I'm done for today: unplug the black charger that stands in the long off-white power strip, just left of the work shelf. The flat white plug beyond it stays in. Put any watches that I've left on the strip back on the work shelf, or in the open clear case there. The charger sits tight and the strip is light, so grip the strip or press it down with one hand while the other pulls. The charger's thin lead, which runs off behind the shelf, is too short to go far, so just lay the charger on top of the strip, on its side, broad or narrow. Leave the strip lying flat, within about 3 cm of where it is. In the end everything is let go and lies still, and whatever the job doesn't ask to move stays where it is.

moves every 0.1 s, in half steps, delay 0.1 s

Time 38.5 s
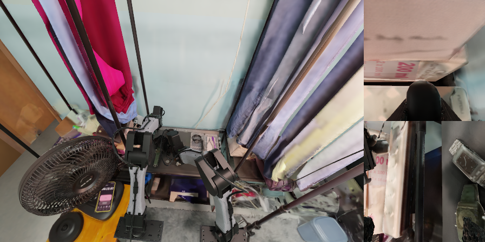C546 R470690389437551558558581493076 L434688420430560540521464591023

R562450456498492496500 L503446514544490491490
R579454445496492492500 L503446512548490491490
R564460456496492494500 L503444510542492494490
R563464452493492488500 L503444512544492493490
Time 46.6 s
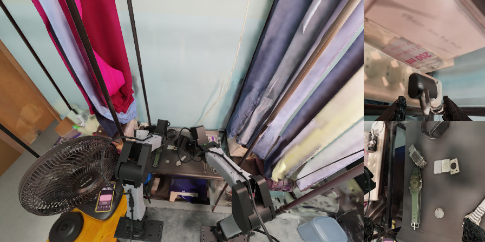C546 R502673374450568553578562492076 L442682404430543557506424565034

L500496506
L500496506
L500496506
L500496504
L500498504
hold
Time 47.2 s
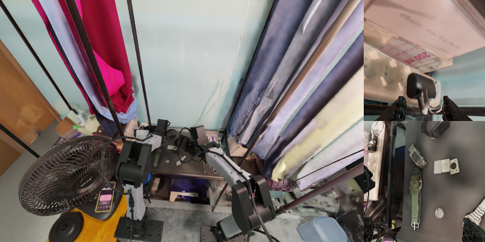C546 R502673374450568553578562492076 L442681404430543557506424564034

hold
hold
hold
hold
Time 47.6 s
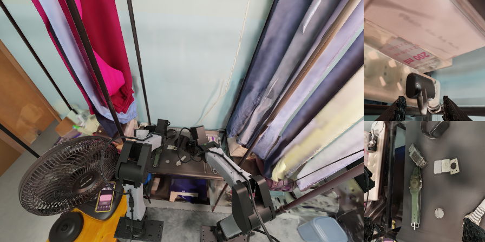C546 R502673374450568553578562492076 L442681404430543557506424564034

hold
hold
hold
hold
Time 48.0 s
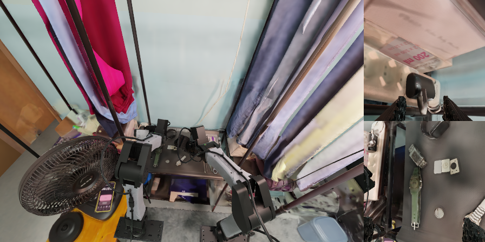C546 R502673374450568553578562492076 L442681404430543557506424564034

hold
hold
hold
hold
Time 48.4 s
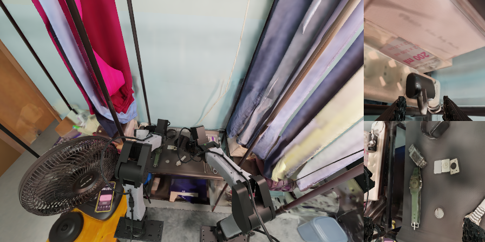C546 R502673374450568553578562492076 L442681404430543557506424564034

done
